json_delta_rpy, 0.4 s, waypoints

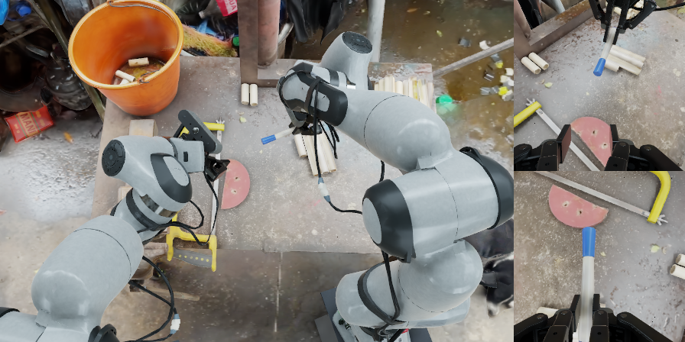R 490 -269 143, -3 33 -94, 100 8 -1, 18. L 447 -51 210, 15 -57 -81, -93 -36 9, 46. Camera 3 -8 1372, 31 -10 -95, -30 -95 0

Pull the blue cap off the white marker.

{"right": {"position": {"x": 8.5, "y": 2.1, "z": -0.7}, "rotation": {"roll": 0.5, "pitch": -0.3, "yaw": 2.1}, "grip": 0.00}, "left": {"position": {"x": 34.3, "y": -94.9, "z": -51.1}, "rotation": {"roll": -3.7, "pitch": -6.4, "yaw": -14.3}, "grip": 0.51}}
